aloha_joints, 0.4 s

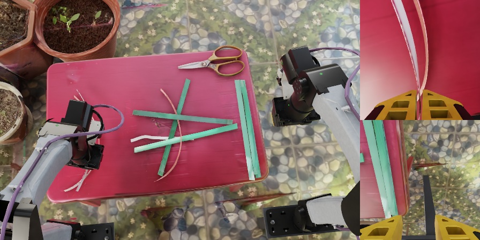R joints 9 87 70 -74 0 9, 249 -272 133, -1 0 -100, 0 -100 0, 26. L joints -14 84 45 -53 0 3, 209 258 38, -3 0 -100, -28 -96 1, 1. Camera 0 27 1013, 30 -3 -95, -9 -100 0
[-0.236, 1.471, 0.794, -0.922, 0.006, 0.045, 0.01, 0.152, 1.510, 1.218, -1.292, 0.001, 0.156, 0.28]

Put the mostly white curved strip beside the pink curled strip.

[-0.220, 1.473, 0.741, -0.838, -0.003, 0.070, 0.00, 0.152, 1.510, 1.218, -1.292, 0.001, 0.156, 0.29]
